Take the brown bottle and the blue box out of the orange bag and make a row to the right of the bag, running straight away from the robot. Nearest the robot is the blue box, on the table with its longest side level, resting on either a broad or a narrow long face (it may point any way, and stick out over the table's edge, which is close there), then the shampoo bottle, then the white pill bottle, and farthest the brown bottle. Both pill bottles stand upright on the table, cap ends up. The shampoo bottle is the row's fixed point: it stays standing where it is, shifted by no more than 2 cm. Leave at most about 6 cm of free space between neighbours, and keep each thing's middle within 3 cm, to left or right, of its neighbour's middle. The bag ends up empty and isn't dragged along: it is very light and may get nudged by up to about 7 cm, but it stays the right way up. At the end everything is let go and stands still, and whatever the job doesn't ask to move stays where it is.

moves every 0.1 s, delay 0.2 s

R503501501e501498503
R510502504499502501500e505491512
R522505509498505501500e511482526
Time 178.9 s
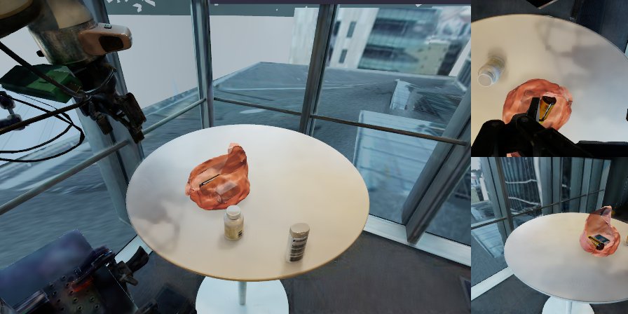C532 R441559359508598519410499544088e376479244

R538509515497508502500e520472544
R555515521496512503500e532464562
R569524524494514504500e545460577
R581534524492516505500e559462588
R589545523492517505500e571468594
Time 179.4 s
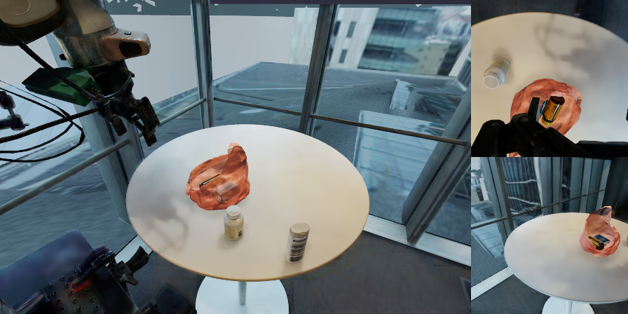C532 R451563362507598516414498551088e382474255

R593556519491517505500e580478595
R593564513491517505500e585490591
R589569507492516505500e586502582
R581569502493515504500e582511571
R571563499494513503500e573517558
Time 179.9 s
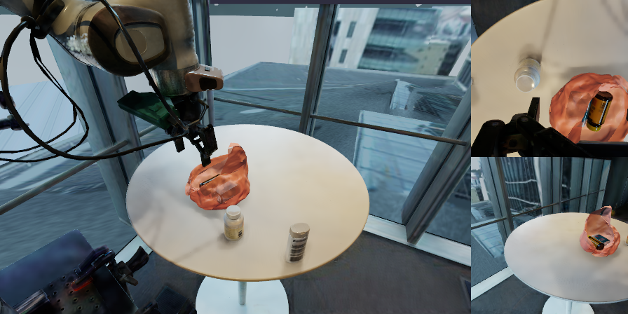C532 R481582365502600506427497568088e403466282

R557552497494511501500e559518544
R541535499496508500500e541515530
R526518502498504499500e524510517
R515505505
R510497505
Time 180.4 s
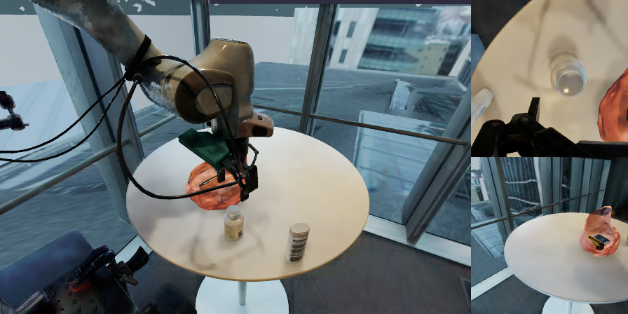C532 R499602362498600500436499577088e423469299

R507495504
R506496503
R504497502
R503499501
hold
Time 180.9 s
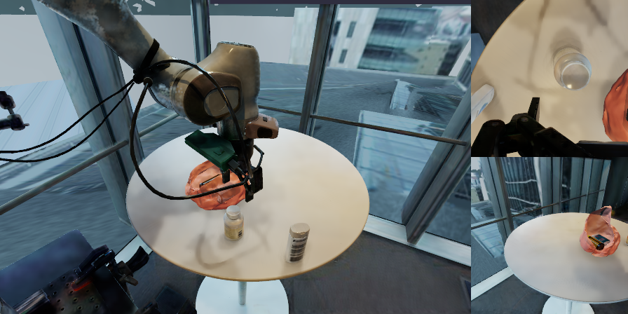C532 R501601364499600500436500577088e425470300

hold
hold
hold
R497515497500500500494
R493529494500500500494
R489539492
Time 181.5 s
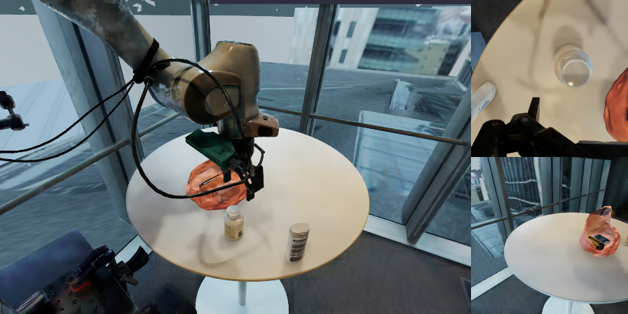C532 R501601364500600500436500577086e426471301

R489547492
R491550493
R494537496
R497532497
R499527498
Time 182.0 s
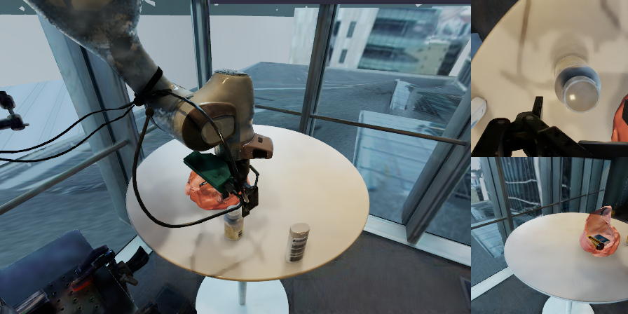C532 R498617362500600500436500577082e431474305

R500523498
R500521498
R500514498500501500460
R500508498500501500460
R500503498500500500460
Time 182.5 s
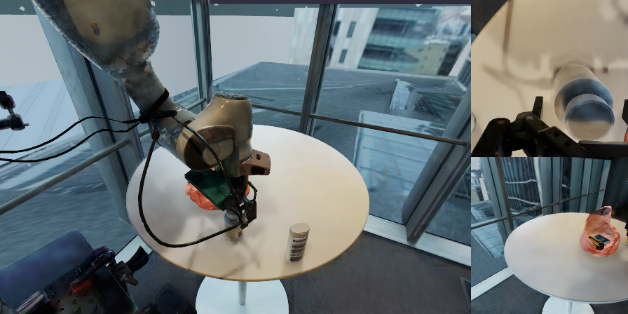C532 R498625362500600500436500577078e435477308

R501500499500500500460
R501500499500500500460
R501500499499500500460
R501500499499500500460
hold
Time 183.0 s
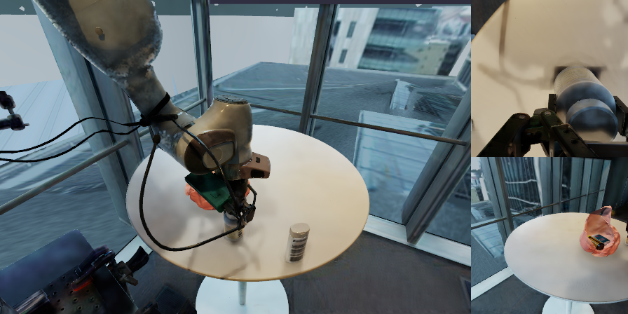C532 R498626362500600500437500577057e436478309

hold
hold
hold
R500482499
R499465499
R498466499
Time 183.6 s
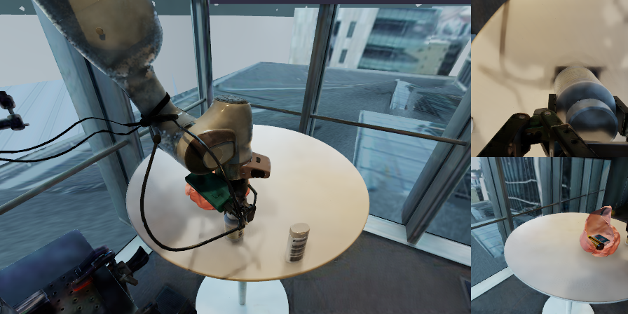C532 R499626362500600500437500577057e435477309

R496471498
R493481497
R492489496
R491493496
R492494496
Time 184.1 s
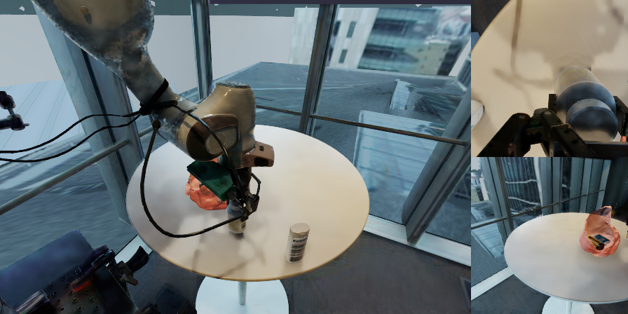C532 R500619362501600500437501577057e433475306

R493495497
R495496498
R498498499
hold
hold
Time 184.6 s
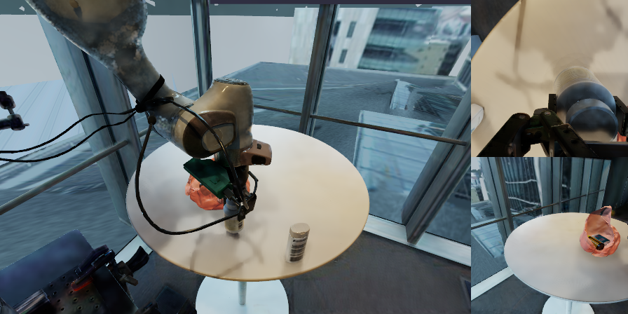C532 R498617361500600499436501577057e431474305

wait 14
R515501503501499500490
R530500505501497500490
R544499506500496500490
R539501504500496501490
R542502503500495501490
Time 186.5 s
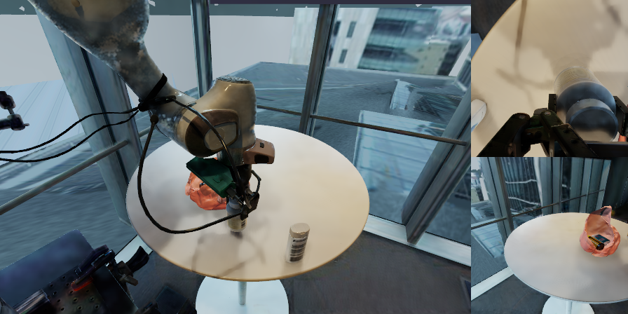C532 R503616362501600500436501577057e433475306

R544503502500494501490
R548502502500494501490
R539502502500495502490
R540502500500495502490
R543503499500494502490
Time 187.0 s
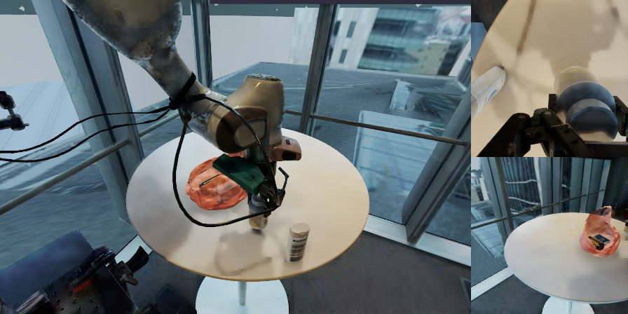C532 R518616363501600500434501575057e440480309

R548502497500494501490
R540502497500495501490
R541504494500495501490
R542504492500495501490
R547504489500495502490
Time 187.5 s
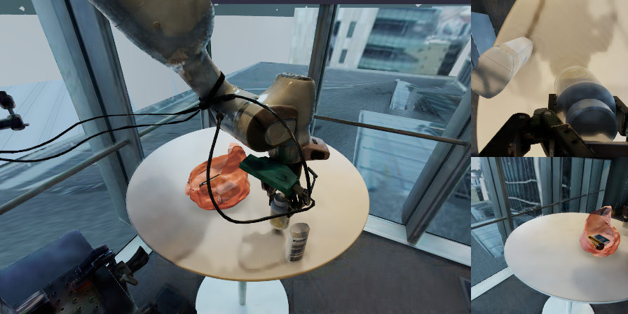C532 R532616362501600500431501572057e447485310

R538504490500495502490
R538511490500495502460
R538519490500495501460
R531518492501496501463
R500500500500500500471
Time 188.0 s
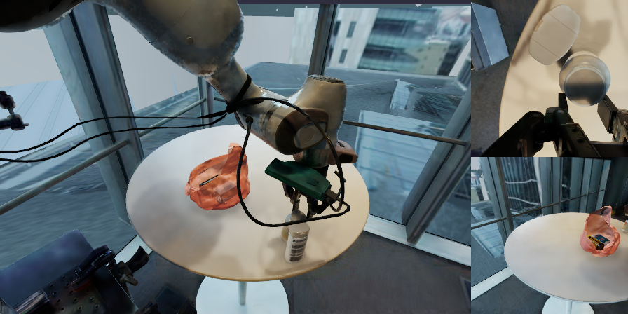C532 R546617358501600499428501570030e453491311

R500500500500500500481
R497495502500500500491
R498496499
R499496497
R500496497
